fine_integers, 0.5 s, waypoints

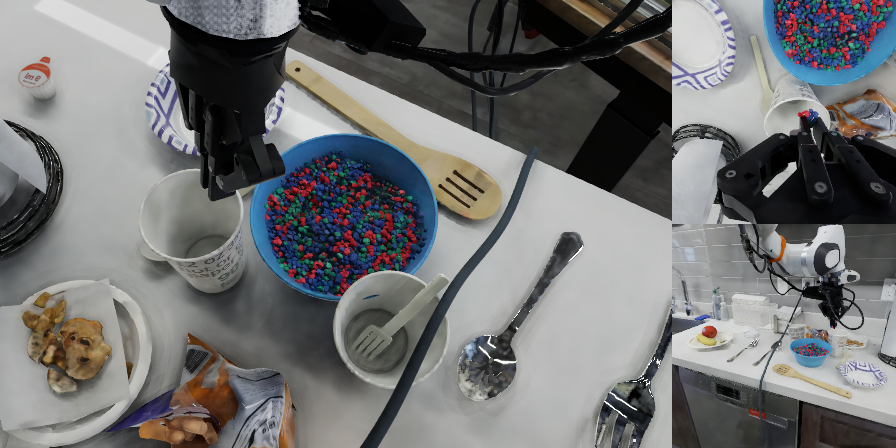R 762 -124 155, 25 -4 -97, 19 98 1, 11. Camera 853 121 559, -30 -34 -89, -75 66 -1
76169,-12443,15537,2740,28736,-229,1141

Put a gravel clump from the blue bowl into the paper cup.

78524,-13330,15958,2398,28936,-359,0
